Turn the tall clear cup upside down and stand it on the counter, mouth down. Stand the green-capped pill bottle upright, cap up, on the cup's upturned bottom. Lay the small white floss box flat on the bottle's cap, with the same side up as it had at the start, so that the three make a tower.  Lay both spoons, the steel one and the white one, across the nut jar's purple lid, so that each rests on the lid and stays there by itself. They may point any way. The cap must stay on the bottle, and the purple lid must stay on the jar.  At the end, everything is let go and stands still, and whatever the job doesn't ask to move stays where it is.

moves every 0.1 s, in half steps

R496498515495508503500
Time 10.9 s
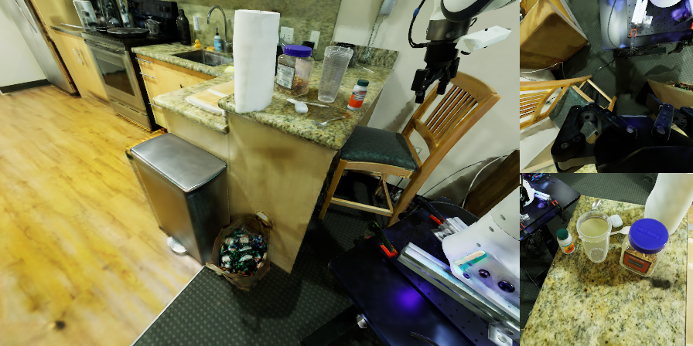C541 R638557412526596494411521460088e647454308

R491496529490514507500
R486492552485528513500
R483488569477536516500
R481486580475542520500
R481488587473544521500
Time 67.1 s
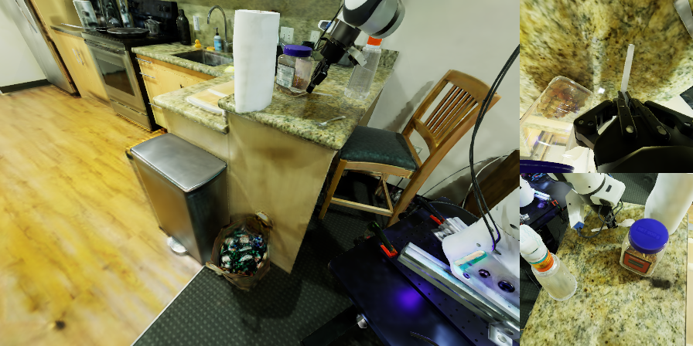C541 R548566449463593504487499401008e636465354

hold
R498500504
R498500504
R498500504
R498500504
R498500504
R498500504
R498500504
R496470505501508502493
R496440505500516503493
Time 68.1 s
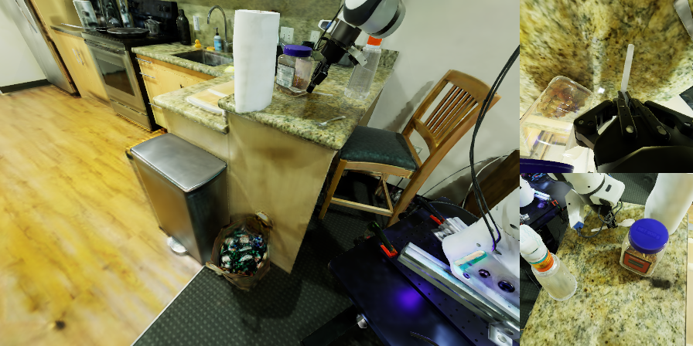C541 R548565449463593505486500401008e635465353

R493398507500528503493
R492368503500536503493
R489352505498540501493
R486350508498540501493
R483358524496542501493
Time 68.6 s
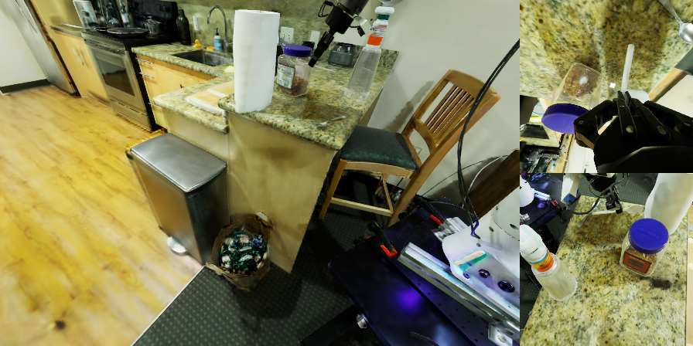C541 R546541452462591514466500406008e634461345

R480368541496544501493
R482392574494544499493
R484414602495546496493
R486454618493542497493
R486488625493538497493
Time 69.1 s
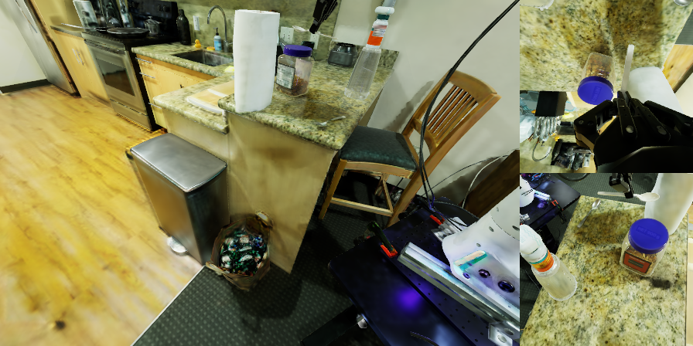C541 R544520464467591524444501417008e632463348

R488512624492534499493
R490530620493530497493
R493536611494528499493
R494538598496526498493
R493530573498520497493
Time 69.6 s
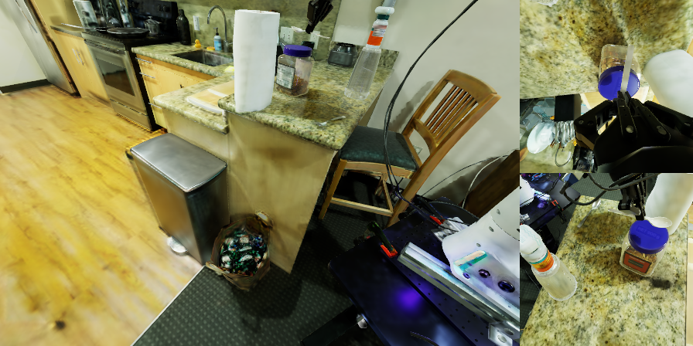C541 R545523481470592527432499427008e629473363

R494536553498516497493
R494538536498514497493
R498542528498512494493
R499536523498510494493
R498534518501508494493
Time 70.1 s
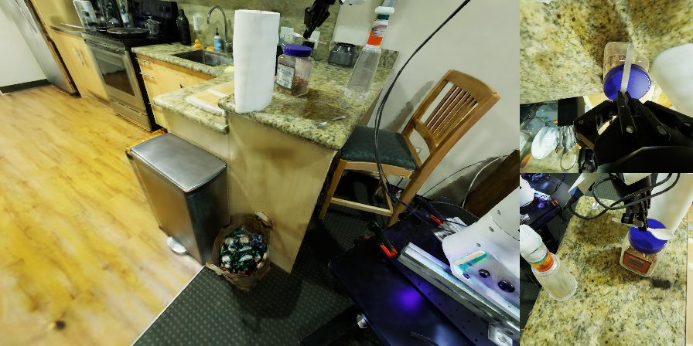C541 R544528486471592526429498430008e627477368

R497532517501508494493
R499532516502508496493
R498536514502508496493
R498538514502506496493
R498538514502506496493
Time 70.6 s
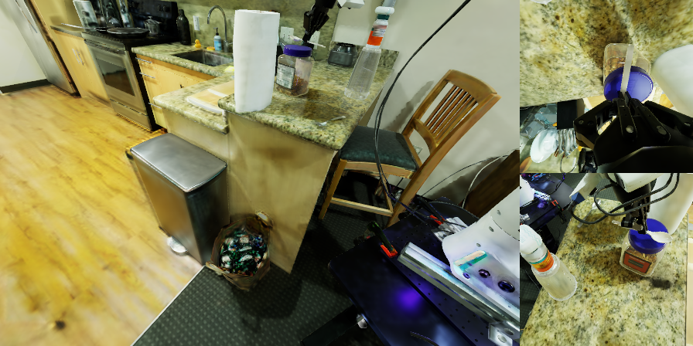C541 R544531486472593525428497430008e627478369

R498532514504506495493
R498526514505506497493
R498522514505506497493
R498520514505506497493
R499518513504506495493
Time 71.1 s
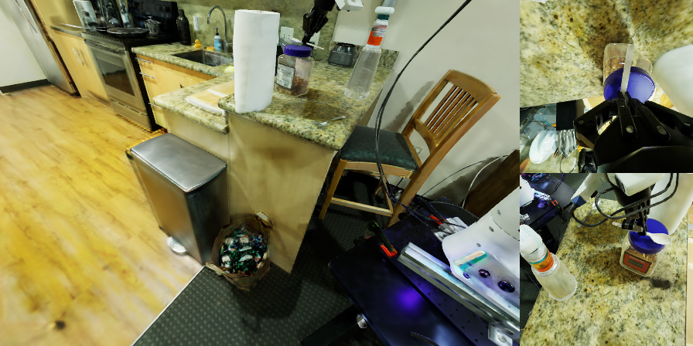C541 R544532486472592526428498430008e627478369

R499518513504506495493
R497518510502506496493
R496512508
R498506504
hold
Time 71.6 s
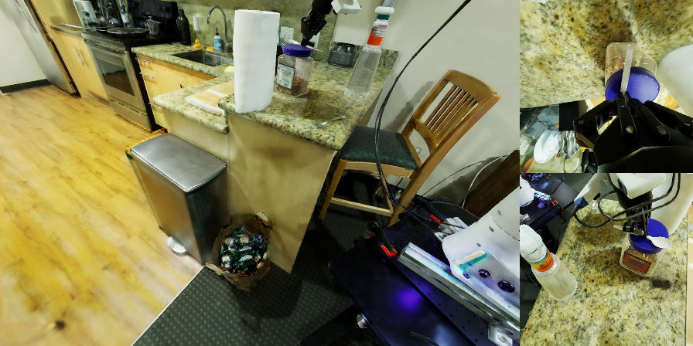C541 R544534487474593528427500432008e626479369

hold
hold
R501500502500500500515
R501500502500500500515
R501502502500500500514
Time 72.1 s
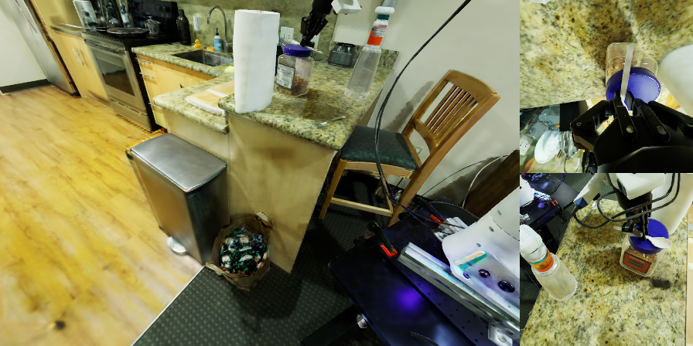C541 R544534488475593528426500432020e626479370

R500500500
R500486497
R501470494
R504450492
R507432485
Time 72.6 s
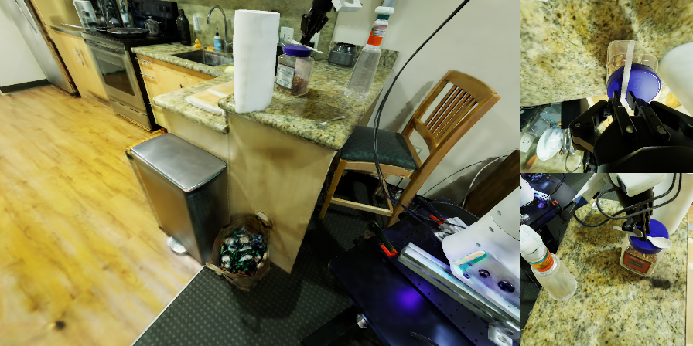C541 R544531489474592529426500433023e626479369

R510438476497490500500
R512448469496482498500
R513470446495466496500
R517488424495454496500
R523502402495448496500
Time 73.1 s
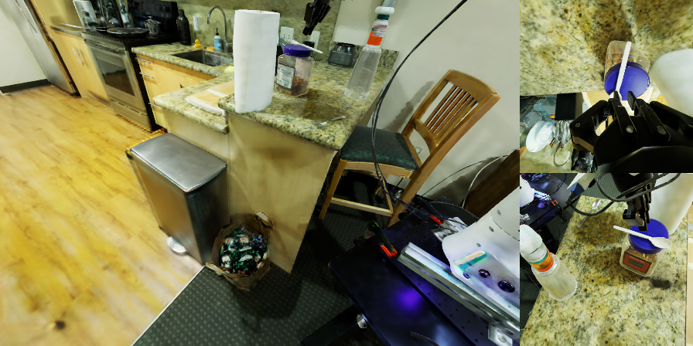C541 R545525485471592526436502423023e627476367

R533512385495448496500
R534512392497458495500
R534516390499460496510
R532520386500460497510
R531522389500462497507
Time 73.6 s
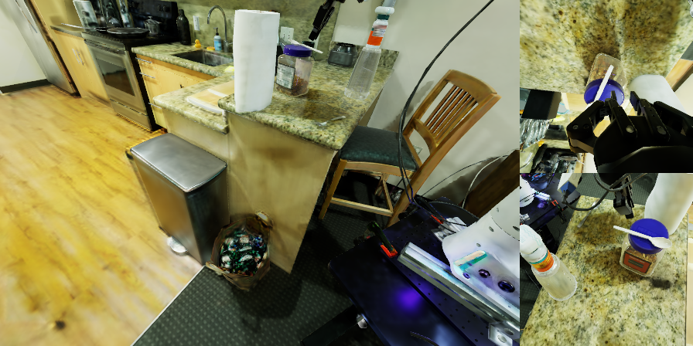C541 R548527469467593515459500409033e633468358

R537526390502462496500
R539528389504460495500
R537526397505462497500
R540532398505460497500
R540536398505458497500
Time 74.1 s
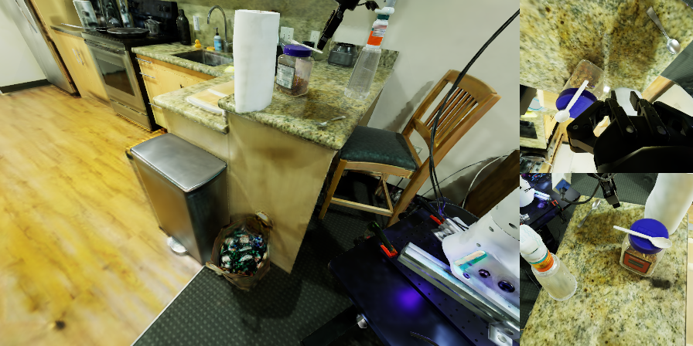C541 R552531452465594506482500402033e635461346

R536532416505464497500
R537540417505462497500
R537546414504456495500
R531536434505466497500
R532544431504462495500
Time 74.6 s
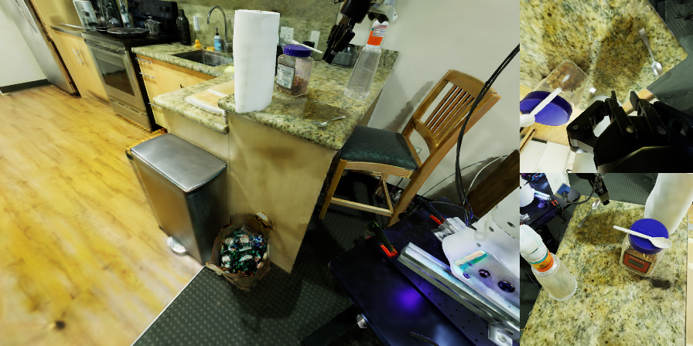C541 R556538441467594499506501400033e634458336

R532550428504458495500
R527542439502466496500
R528546433499464496500
R529550427501460494500
R527544431500464497500
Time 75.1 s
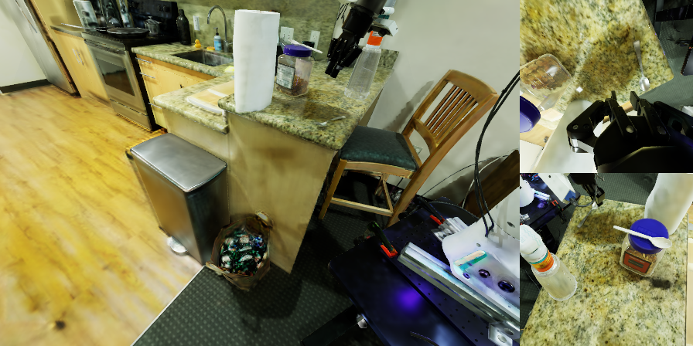C541 R560548432471595493529502404033e633457332

R527548424499462496500
R527548421501462494500
R524542427501464494500
R522540430500466497500
R516534437500466497500
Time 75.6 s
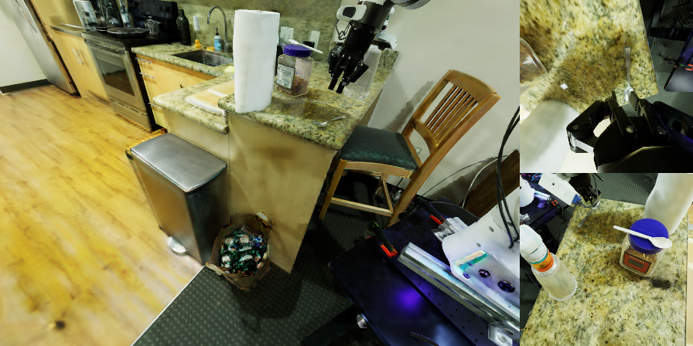C541 R564556422476596487549500413033e631456328

R514528444500468497500
R511522453502476499500
R508520463500482500500
R505518472500488500500
R502520479501490502500
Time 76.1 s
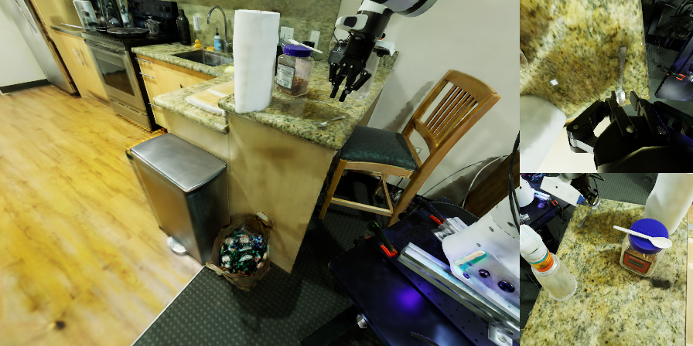C541 R565561417479597484558499419033e631456326

R502520482501492502500
R498522484501492502500
R496524488501494502500
R495522489503494500500
R496518491502494503500
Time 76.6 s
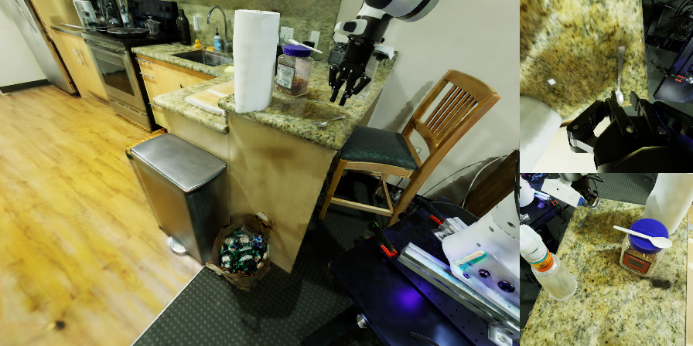C541 R565563415480597483560499420033e631456326

R497514492502494503500
R498510494
R497508495
R497508495
R497506495
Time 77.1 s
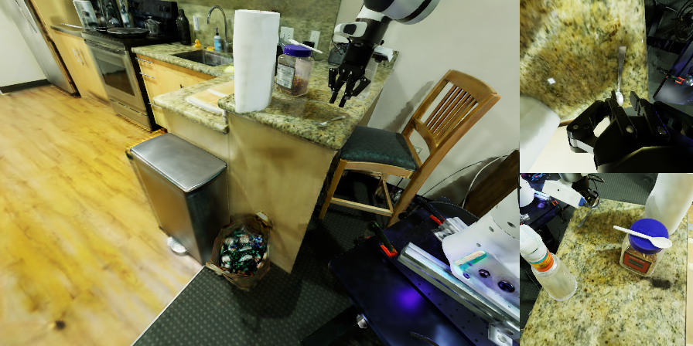C541 R565564415480597484562499421033e631456326

R497504495
hold
hold
R503496500
R504496502
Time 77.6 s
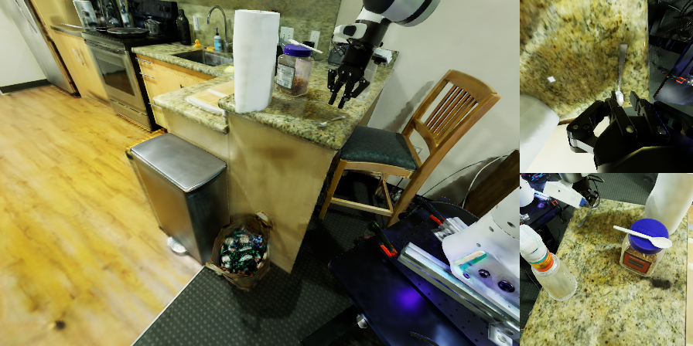C541 R564565414479596483562500422033e630456326

R503496500
hold
hold
hold
hold
hold
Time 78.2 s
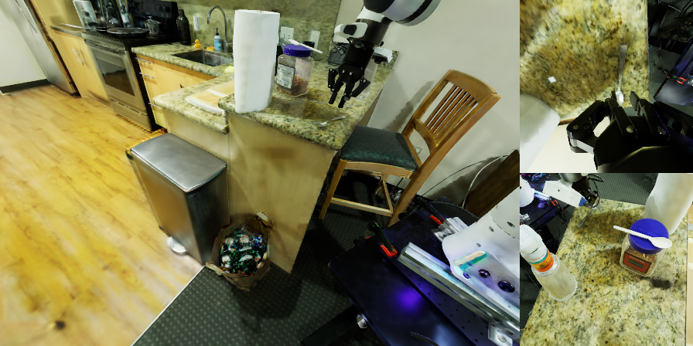C541 R565565415479596484562501422033e630456326

hold
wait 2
R499530496
R497558495
R493570497
R490574500
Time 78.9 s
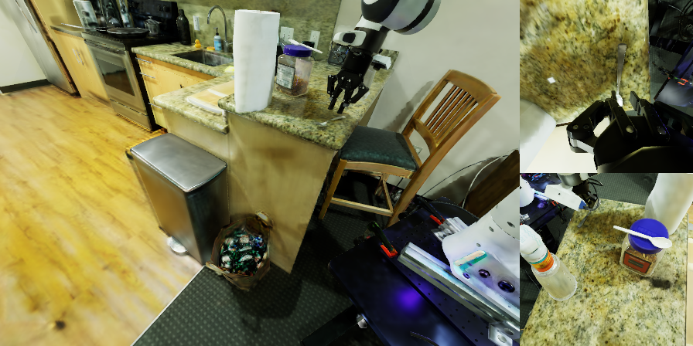C541 R565570413479596484562500421033e631456327

R490562503
R490548507
R489532508
R490520510
R489512508
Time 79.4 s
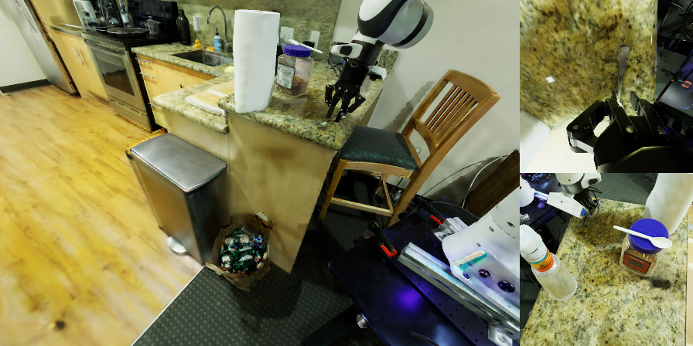C541 R565577413478596483562500422033e632457332

R490510507
R490510507502502496468
R490508507500502497468
R491506504499500498472
R492502503498500501482
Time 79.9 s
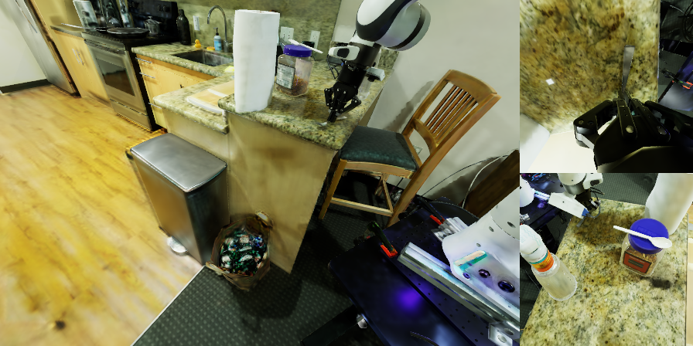C541 R564578413480597484562500421007e632457333

R493498505498500501492
R498498504500500500495
R500486500500500500495
R502474499500500500495
R503442498
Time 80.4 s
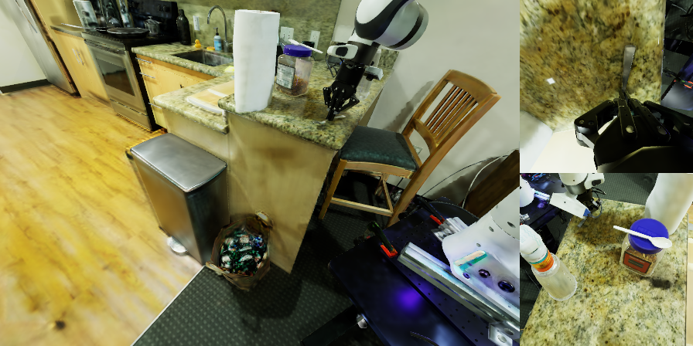C541 R563577414479597484562500421005e632457334

R505414497
R509422491
R511440487
R512466482
R513482481
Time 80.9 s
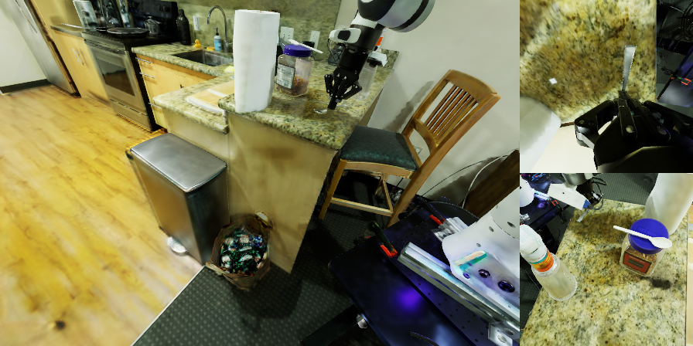C541 R562568416480597486561501421005e631456329

R512488482
R512490482
R510490486
R510492490
R508496494
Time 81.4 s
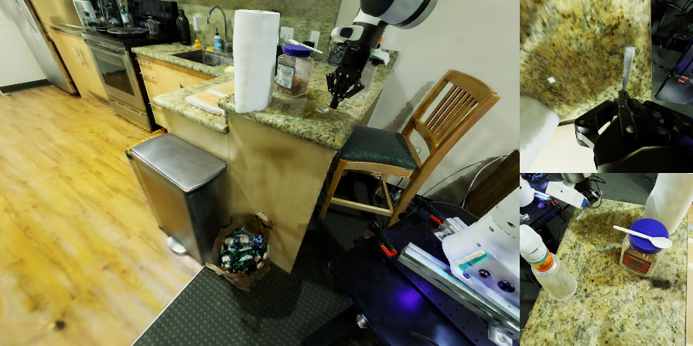C541 R563566414479596484561500421005e631456327

R507500495
R504504499
R503504500
R500504503
R498502504
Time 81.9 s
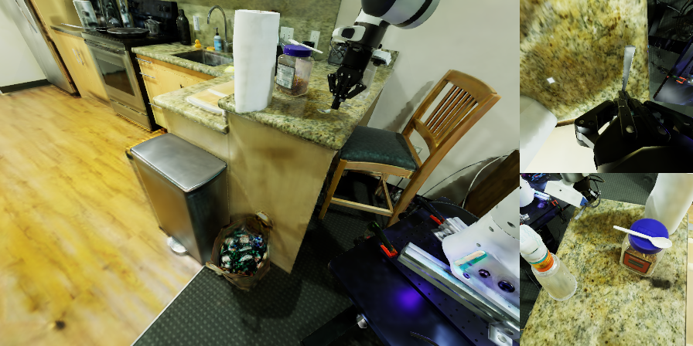C541 R564566413480597484562500421005e630456326

R498500504
R498500504
R498500504
R497500502
R495500503
R495500503
R493492510501512502495
R489484515501524502495
R481464538501540502495
R473444556501550502495
R466424573502556503495
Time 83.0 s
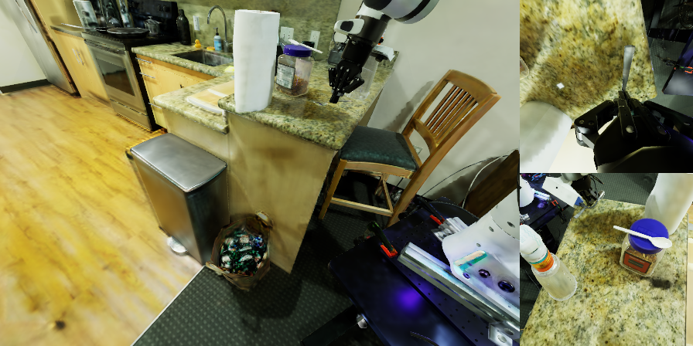C541 R562561418476596488547501412005e630456326

R462410584502560503495
R461402590500560503495
R462400591498560501495
R465404589496558501495
R465410589494558502495
